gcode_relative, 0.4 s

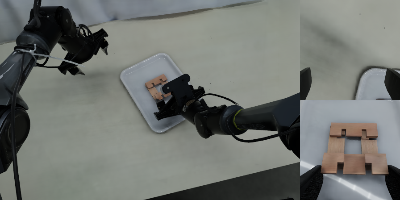R 370 -80 37, 66 27 -70, 39 -92 2, 73. L 491 145 106, 19 -16 -97, 54 -80 24, 85. Camera 78 21 653, 42 -6 -90, -13 -99 0

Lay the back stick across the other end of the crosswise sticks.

T1 G91 G1 X0.3 Y-0.2 Z0.6 A0.0 B0.0 C0.0 S62.4
T2 G91 G1 X0.0 Y0.0 Z0.0 A0.0 B0.0 C0.0 S85.6
